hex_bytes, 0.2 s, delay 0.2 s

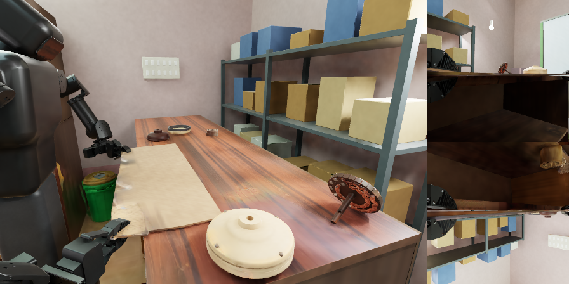R -221 349 489, 32 -1 95, 0 -100 -1, 7. L -419 349 1070, 84 -2 -55, 2 100 -1, 7. Camera 352, 0 27 96, 100 1 0

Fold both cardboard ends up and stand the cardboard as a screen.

7B39EB8B07E07D79C2FFF78560287481C7E3630FE8
